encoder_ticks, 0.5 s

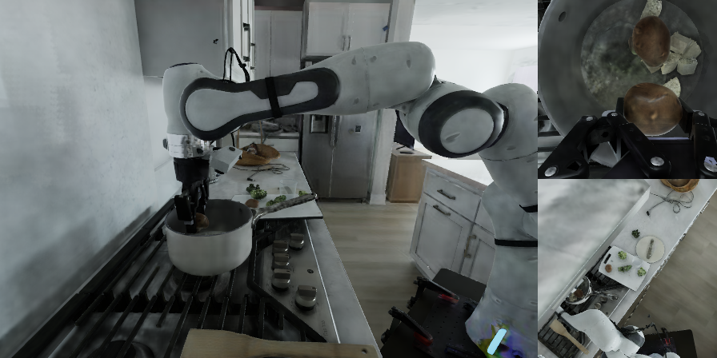R joints 51 41 -18 -63 10 101 -6, 569 475 133, 1 -2 -100, -64 77 -2, 57. Camera 50 744 421, 68 -67 -30, -69 -72 2
2630,2511,1846,1332,2162,3203,1979,57

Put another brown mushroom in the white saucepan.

2622,2522,1858,1283,2180,3268,1975,57
